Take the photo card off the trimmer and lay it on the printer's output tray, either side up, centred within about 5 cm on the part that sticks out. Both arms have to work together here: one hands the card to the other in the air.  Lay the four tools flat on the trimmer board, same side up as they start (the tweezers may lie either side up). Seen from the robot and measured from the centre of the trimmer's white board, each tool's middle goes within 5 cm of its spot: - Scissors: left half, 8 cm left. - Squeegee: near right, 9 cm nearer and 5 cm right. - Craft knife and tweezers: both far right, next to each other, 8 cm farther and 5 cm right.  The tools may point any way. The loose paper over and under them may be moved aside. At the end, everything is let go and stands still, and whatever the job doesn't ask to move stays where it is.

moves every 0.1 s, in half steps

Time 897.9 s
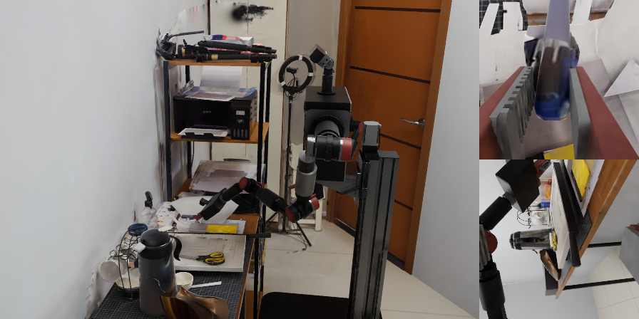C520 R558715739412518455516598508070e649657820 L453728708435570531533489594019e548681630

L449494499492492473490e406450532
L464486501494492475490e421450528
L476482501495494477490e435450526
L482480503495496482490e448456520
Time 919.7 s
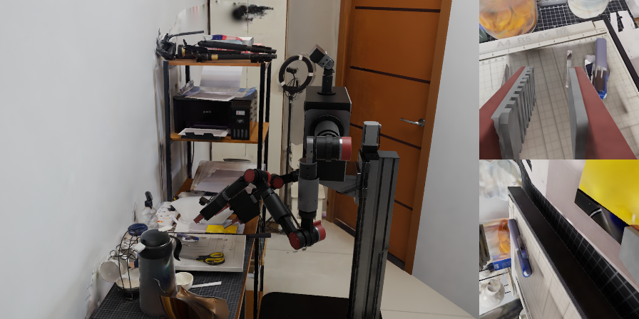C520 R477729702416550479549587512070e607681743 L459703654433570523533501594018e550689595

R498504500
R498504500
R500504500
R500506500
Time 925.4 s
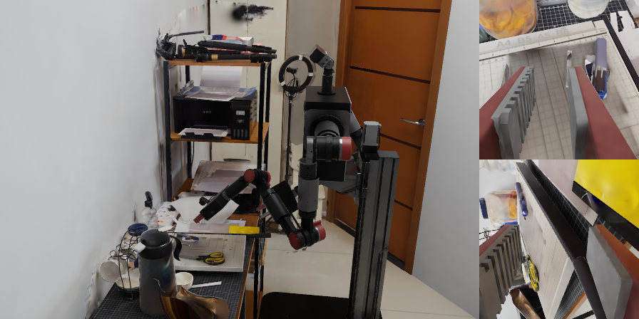C520 R520721704413543474541590512034e646668754 L459703654433570523533501594018e550689595

hold
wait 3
R492508501
R484516502500498500500
R480518503
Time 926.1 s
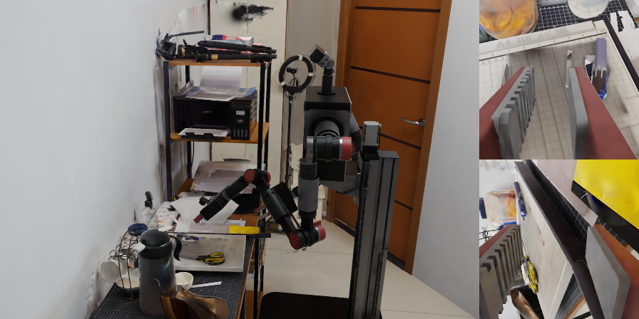C520 R518723704414543473541590512033e644670755 L459703654433570523533501594018e550689595

R480518503500498500500
R480518501500496500500
R480520501
R480520503
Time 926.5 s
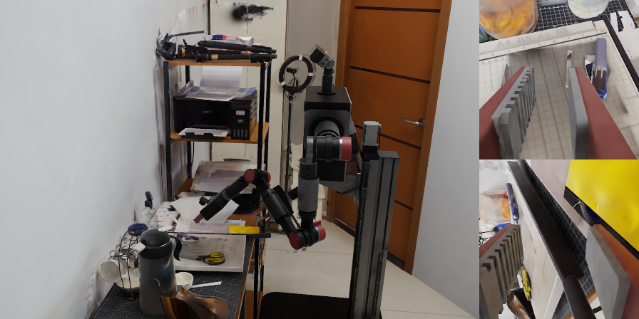C520 R514728705414543472541590513033e639675758 L459703654433570523533501594018e550689595

R480518503500498502500
R480518503
R480518503
R478518501500498500500
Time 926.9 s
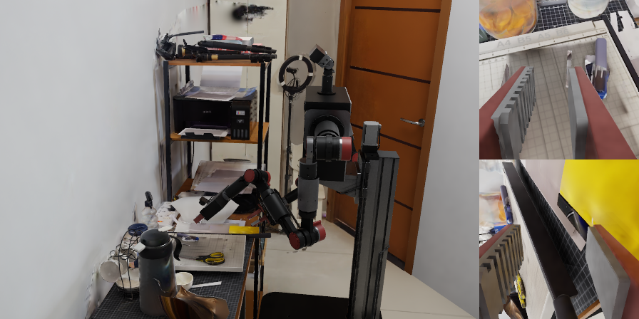C520 R510732705414542471540591514033e634678760 L459703654433570523533501594018e550689595

R478518501
R480518503500498500500
R482518503
R488520502
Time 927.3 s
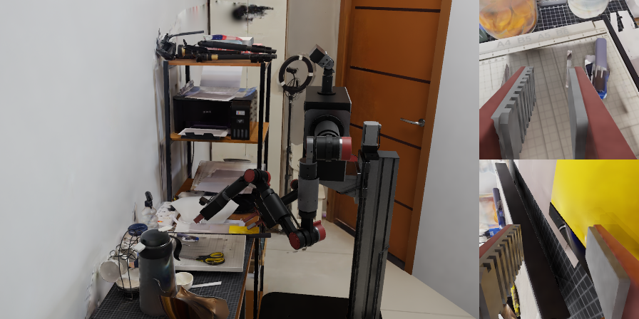C520 R506736706415543470540590514033e629682762 L459703654433570523533501594018e550689595

R498520500
R500520500
R500522500
R514514500
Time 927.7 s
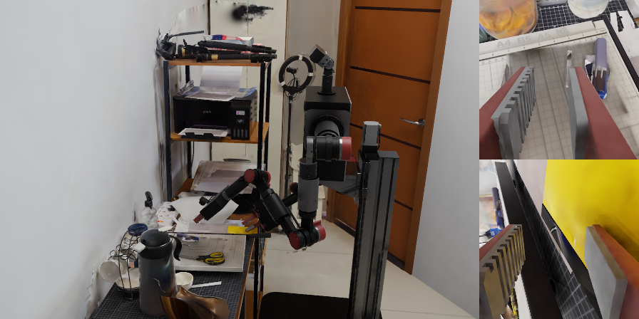C520 R505738705414540470538592513032e628682762 L459703654433570523533501594018e550689595

R526506498
R530508498
R524506499
R514504500
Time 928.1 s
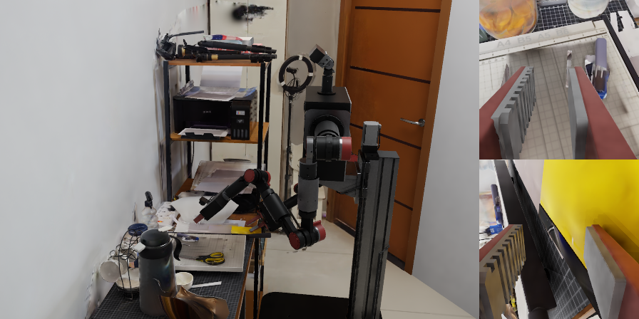C520 R509738705414540470538592513032e631681761 L459703654433570523533501594018e550689595

R506504501
R508488501
R512472500
R525462502
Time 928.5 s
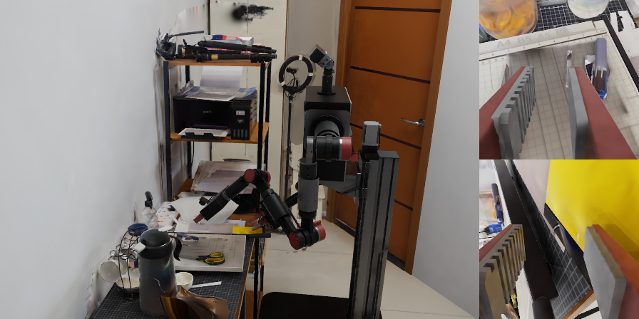C520 R512736706414542470540591514032e635679762 L459703654433570523533501594018e550689595

R539456504
R545456505
R543456506
R527478504
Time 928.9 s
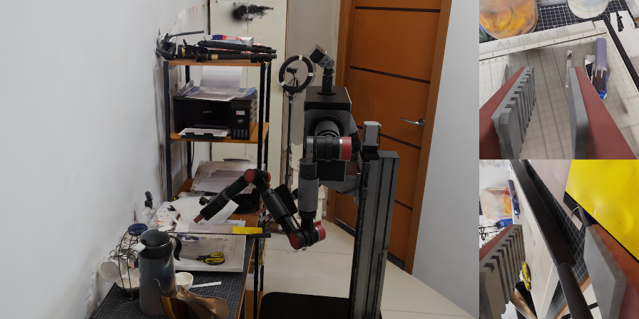C520 R521726707414542470540591513032e644673762 L459703654433570523533501594018e550689595

R508498501
hold
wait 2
R508508499500498500500
R516518500
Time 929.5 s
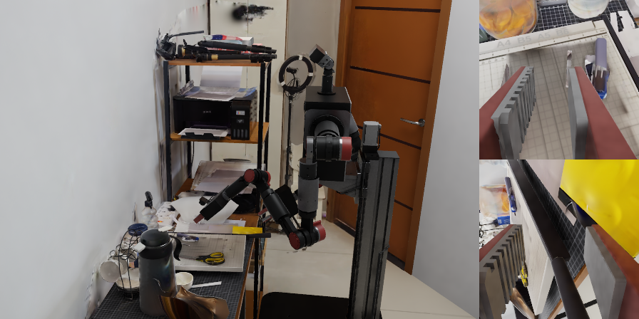C520 R523728707415542469540591514032e645672763 L459703654433570523533501594018e550689595

R518522499
R518520499502498500500
R516520500
R518522499
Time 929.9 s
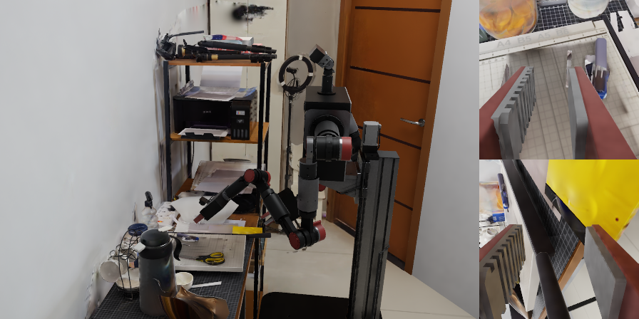C520 R526732706415542469539591515032e646672764 L459703654433570523533501594018e550689595

R518520499500498500500
R512514498
R506518499
R502524500
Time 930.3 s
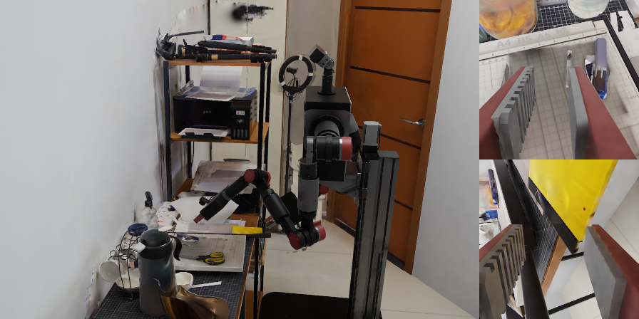C520 R529737706416543468540590516032e646672765 L459703654433570523533501594018e550689595

R500526498
R502526498
R502528500
R500528500
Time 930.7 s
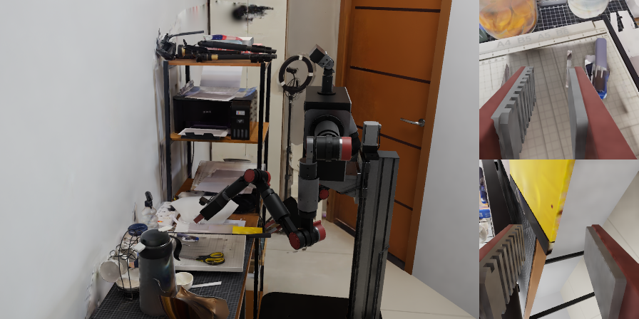C520 R530743706416543468540590516032e644674764 L459703654433570523533501594018e550689595

R500526498
R500512498
hold
R489502496
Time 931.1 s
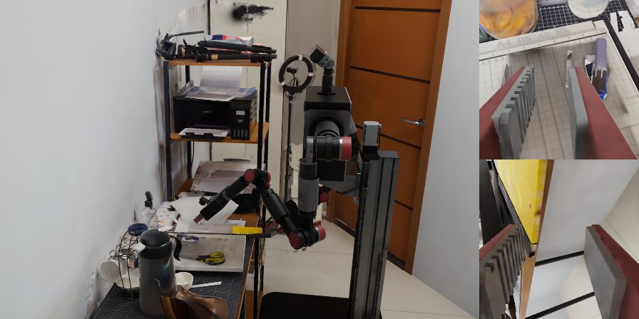C520 R530746705416543468540590516032e642675764 L459703654433570523533501594018e550689595

R479504493
R473500492
R472502490
R474504490
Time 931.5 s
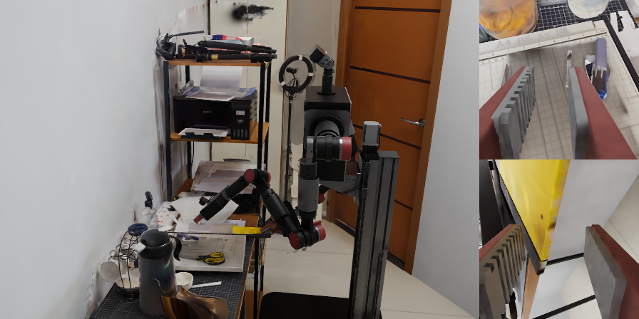C520 R524746703416543468540590516032e638677762 L459703654433570523533501594018e550689595

R474502490
R485500494
R496500499500498500469
R500502500500498500469
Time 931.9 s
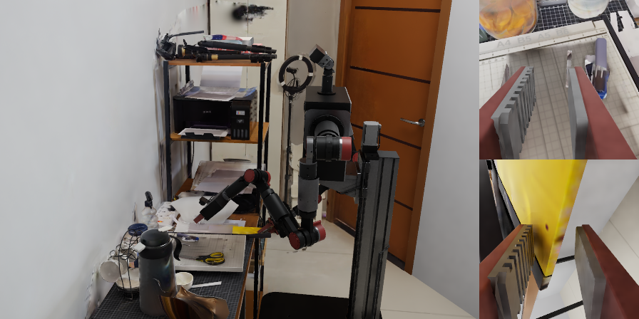C520 R521746702416542467540591515017e636678761 L459703654433570523533501594018e550689595

R500500500500500500479
R500500500500500500490
R500502502500500498491
R500502500500500498491
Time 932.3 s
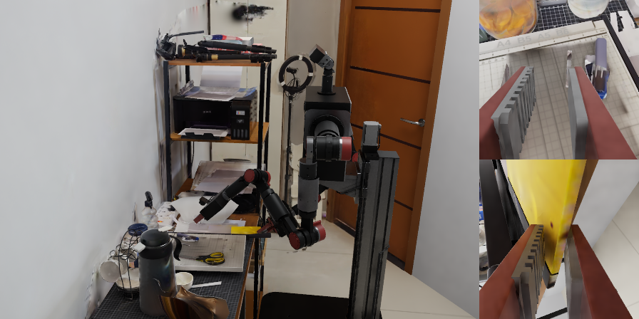C520 R520745702415542467539591516010e636678762 L459703654433570523533501594018e550689595

R500502500500500500491
R498460500496500511491
R496420501491500522491
R493406495490500526493
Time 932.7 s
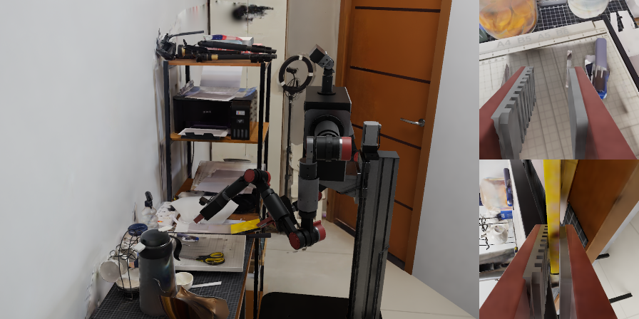C520 R519734703411531466529595512004e638677763 L459703654433570523533501594018e550689595

R492402489490498526500
R486412460494498517500
R480426434497498508500
R478430420495498507500
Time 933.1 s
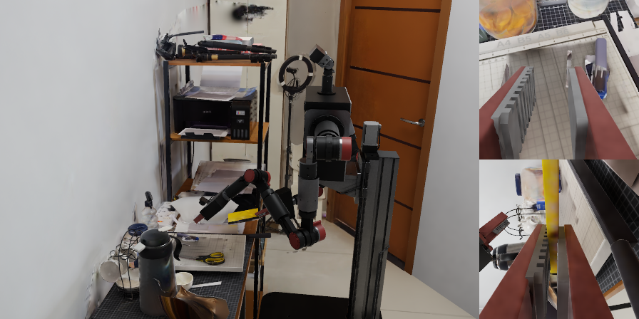C520 R516717692409520463518598508004e639676759 L459703654433570523533501594018e550689595

R476432419497498507498
R485460454
R496488488
hold
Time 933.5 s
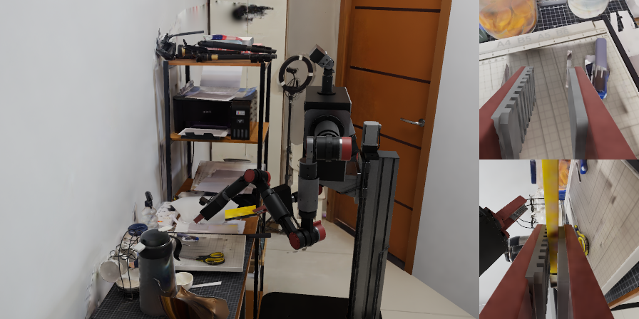C520 R514710684409518462516598507004e637674752 L459703654433570523533501594018e550689595

hold
hold
R499498496e498502498
R497498482496500501498e491504495
R493498467492498501498e480508491
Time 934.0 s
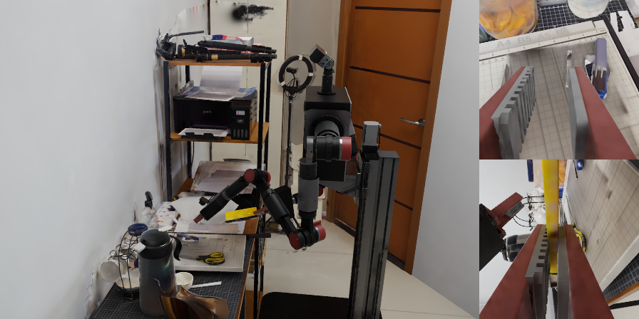C520 R515711681409518462517598506004e636674751 L459703654433570523533501594018e550689595

R491496455492498501498e472510488
R490498447492498501498e465512483
R486502445490500499498e461512479
R484506448e456512478
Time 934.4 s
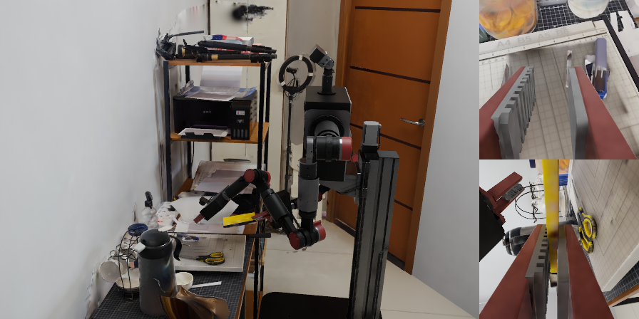C520 R512711670410516460516599501004e628677747 L459703654433570523533501594018e550689595

R485512450498502498498e455510480
R485520456499502496498e455508480
R485526464503502493498e457506480
R486530474507504493498e459504482
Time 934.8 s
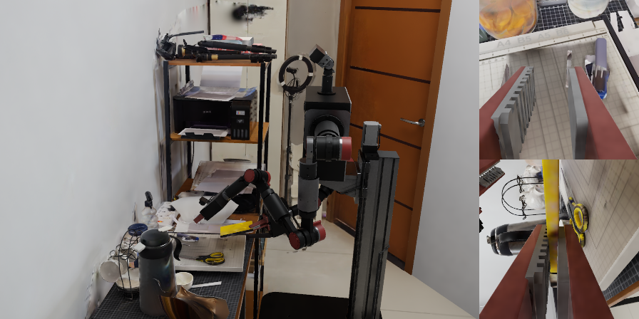C520 R509717662410520462520598504004e619679743 L459703654433570523533501594018e550689595

R489530481507504495498e463504483
R490530487507502495498e470502486
R493524491508502497498e476500489
R495512497e485500494
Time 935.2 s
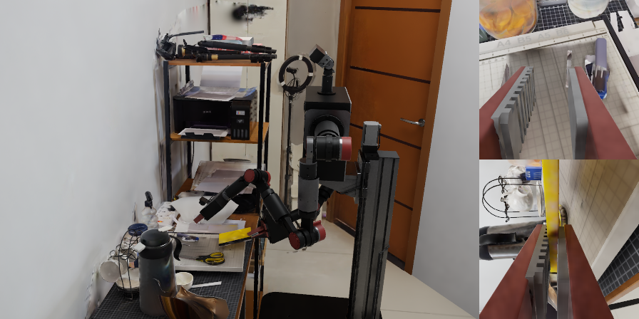C520 R508723659410525465523597509004e613679740 L459703654433570523533501594018e550689595

R498502498e496500499
R498500500
hold
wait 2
R500512500
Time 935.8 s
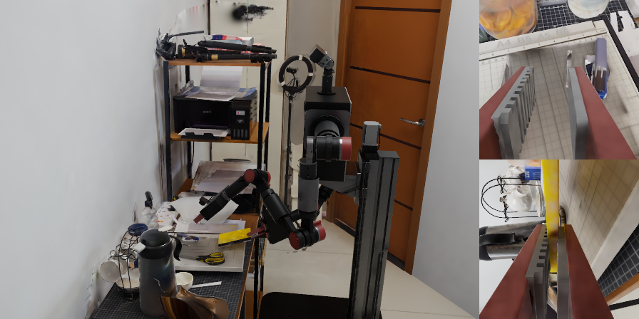C520 R508724659410525465523597509004e612679740 L459703654433570523533501594018e550689595

R500524500
R500526500502500498498
R500520500
R500522500501500496514
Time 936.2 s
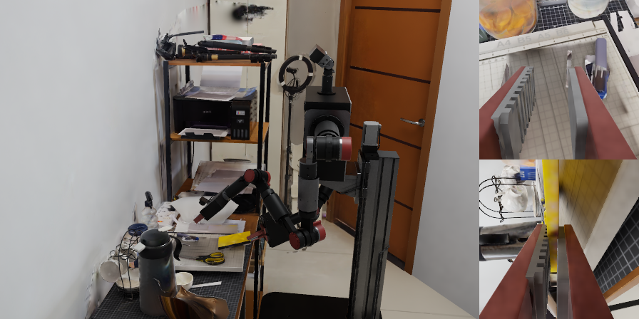C520 R508728659410526465524597510006e609679740 L459703654433570523533501594018e550689595

R500526500503500492513
R500522500503500492506
R500518498503500492521
R500518498503500492521
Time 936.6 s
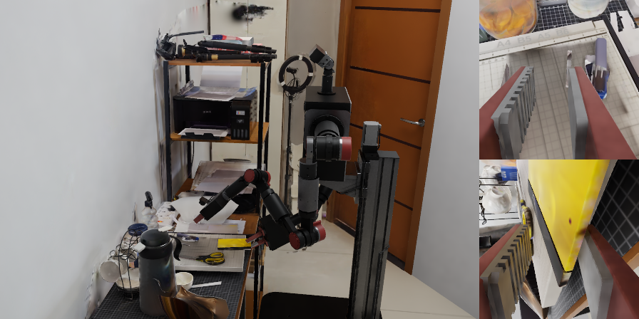C520 R507733659412532466530595512031e609679738 L459703654433570523533501594018e550689595

R500518500501500492512
R500512500
hold
hold
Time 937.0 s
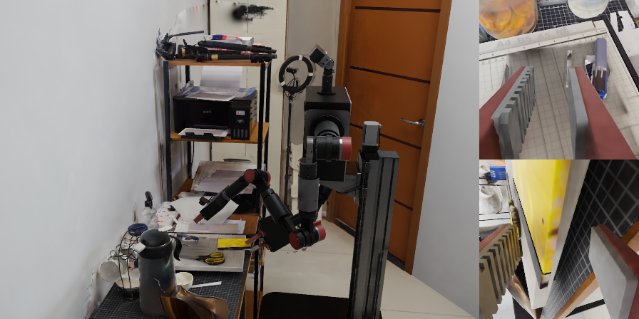C520 R508736659413535466533594513037e609678738 L459703654433570523533501594018e550689595

R506498501
R512498500
R514500498
R512502498
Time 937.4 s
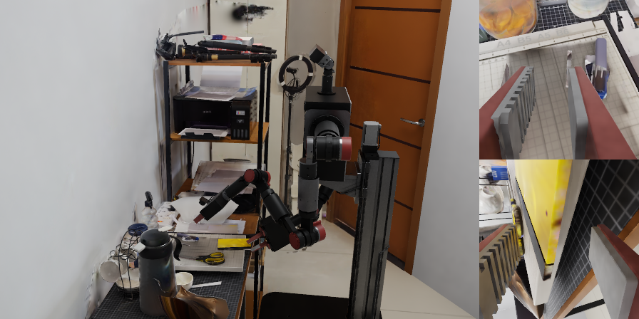C520 R509735659413535466533594512037e610678738 L459703654433570523533501594018e550689595

R510500501
R510500501
R510502499
R508500499
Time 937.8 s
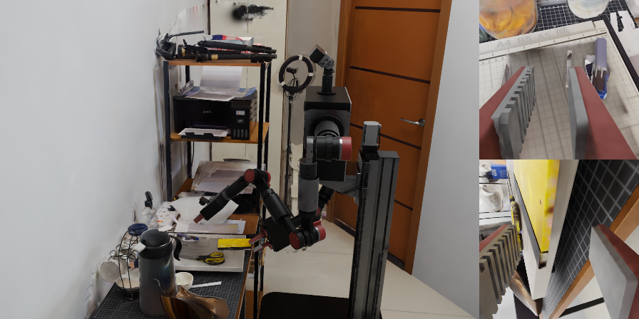C520 R511735659413535466533594512037e611678738 L459703654433570523533501594018e550689595

R506500499
R506500499
R506500501
R506500501
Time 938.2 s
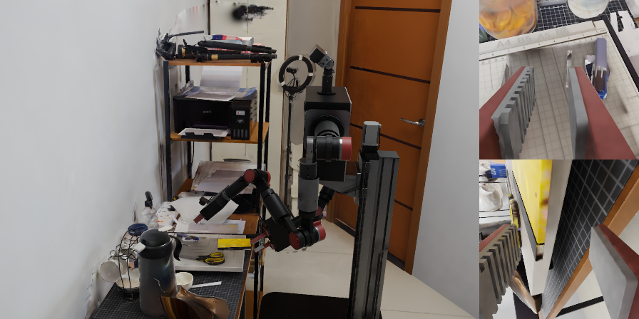C520 R513735659413535466533594512037e612678738 L459703654433570523533501594018e550689595

R506500499
R506500499
R504500499
R504500499
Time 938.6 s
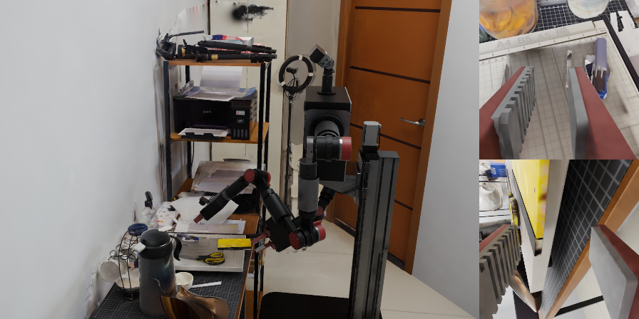C520 R514735659413535466533594512037e613678738 L459703654433570523533501594018e550689595

R506500499
R506500499
R504500499
R504500501
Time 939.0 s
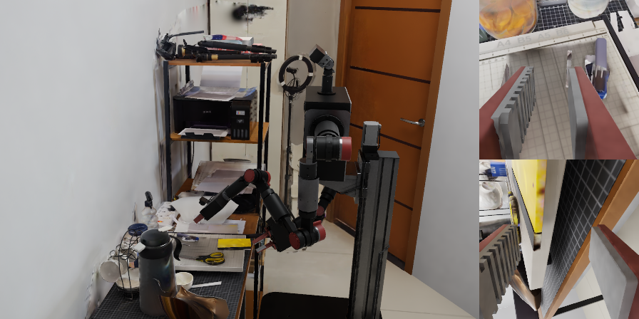C520 R515735658413535466533594512037e614678738 L459703654433570523533501594018e550689595

R506500501
hold
hold
hold
hold
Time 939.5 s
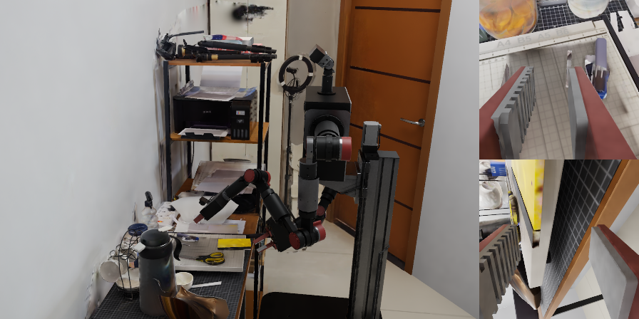C520 R515735659413535466533594512037e614678738 L459703654433570523533501594018e550689595

R497500505502502502463
R495500509502502502463
R497502507500500500474
R498500502500500500486
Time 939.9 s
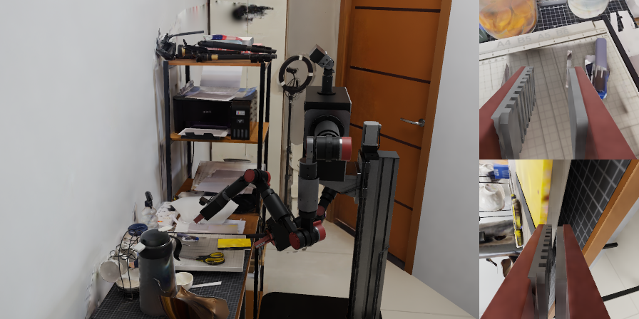C520 R515735660412534467532594513001e614678738 L459703654433570523533501594018e550689595

R488500502
R476500501
R474500500
R472500502
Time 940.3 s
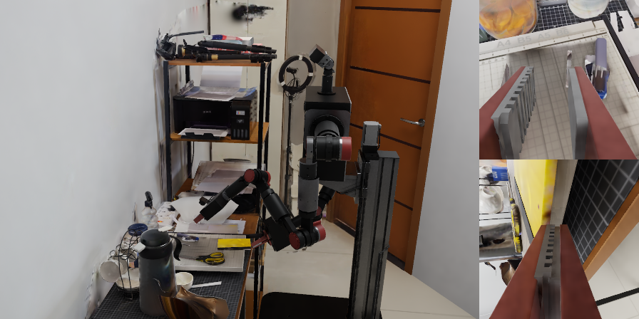C520 R511735660412535467532594513000e612678738 L459703654433570523533501594018e550689595

R472500502
R472500502
R484500500
R496498501
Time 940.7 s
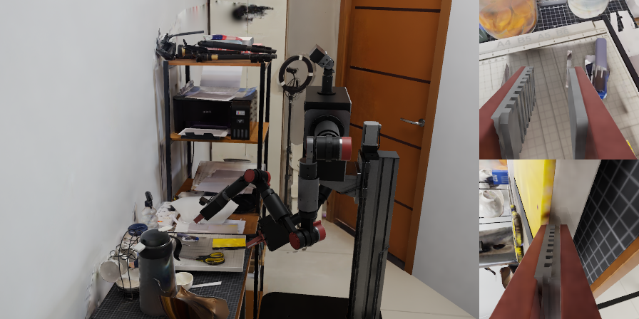C520 R506735660412535467532594513000e609679739 L459703654433570523533501594018e550689595

R519476505497500508500
R538456511494500515500
R546440522492498517521
R545428534493500519521
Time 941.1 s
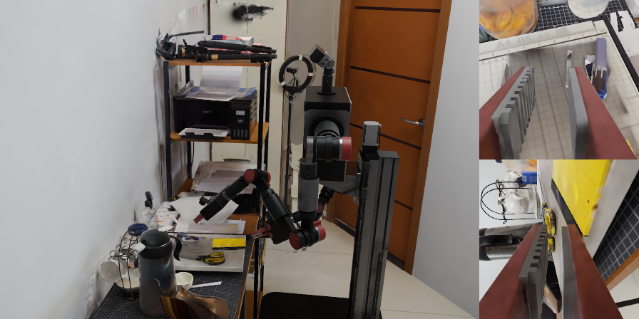C520 R513724664409523466521597508013e617680745 L459703654433570523533501594018e550689595

R544426538493500521535
R544424536493500521523
R525460521497500510512
R507494505
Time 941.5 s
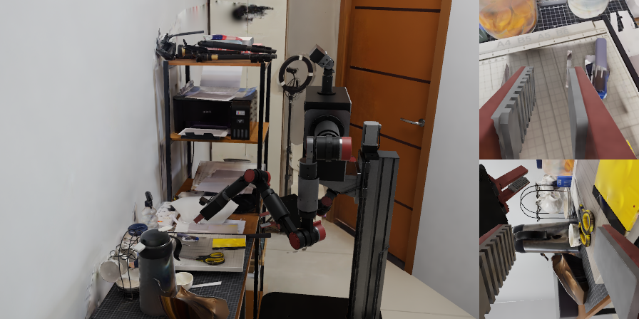C520 R520712669407511465510599504042e625681753 L459703654433570523533501594018e550689595

hold
hold
hold
hold
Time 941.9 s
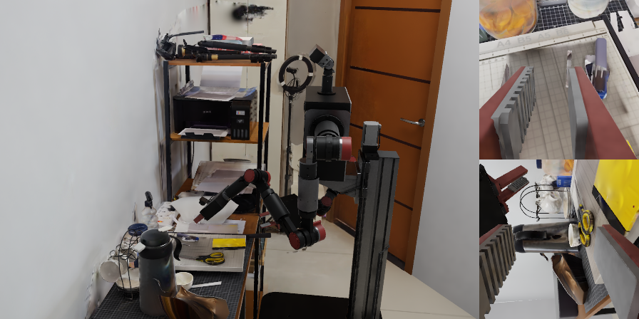C520 R520712669407511465510599504042e625681753 L459703654433570523533501594018e550689595

hold
hold
hold
hold
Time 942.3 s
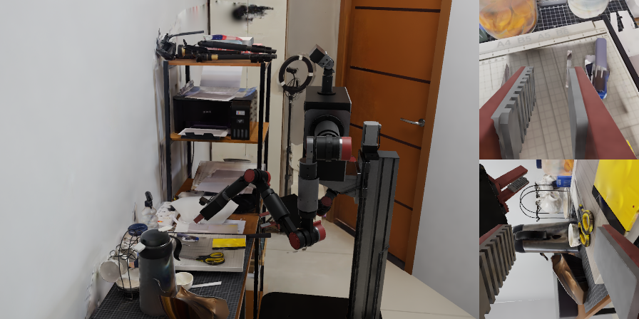C520 R520712669407511465510599505042e625681753 L459703654433570523533501594018e550689595

hold
hold
hold
hold
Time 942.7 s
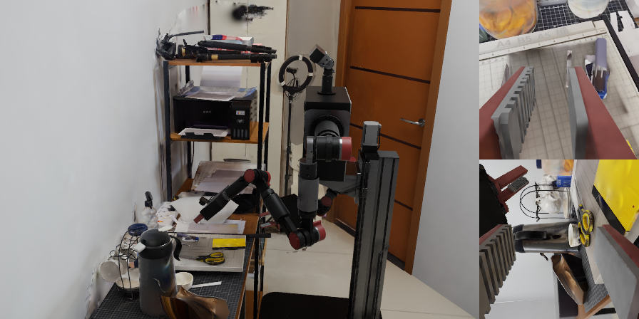C520 R520712669407511465510599505042e625681753 L459703654433570523533501594018e550689595

done
